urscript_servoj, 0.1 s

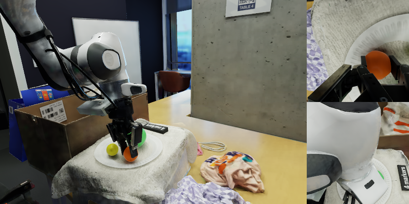R joints -6 24 2 -124 -21 146 23, 551 -67 183, -3 -18 -98, 17 97 -18, 41. Camera 173 -404 481, 81 52 -27, 53 -85 -4
servoj([-0.1076, 0.4210, 0.0287, -2.1709, -0.3651, 2.5437, 0.4038])
rq_move(138)

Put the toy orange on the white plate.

servoj([-0.0880, 0.4495, 0.0147, -2.1331, -0.4046, 2.5552, 0.4371])
rq_move(81)
